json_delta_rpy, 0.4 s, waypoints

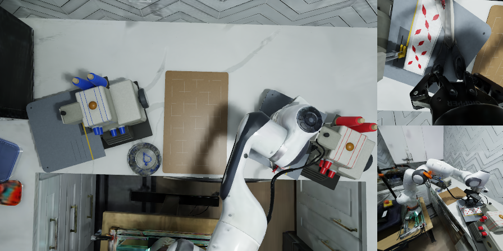R 598 -360 105, 0 0 -100, -8 100 0, 54. Camera 536 -60 1147, 3 0 -100, 7 -100 0

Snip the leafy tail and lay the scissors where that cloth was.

{"arm": {"position": {"x": -2.3, "y": 11.8, "z": 37.6}, "rotation": {"roll": 0.1, "pitch": 0.2, "yaw": -0.6}, "grip": 0.16}}
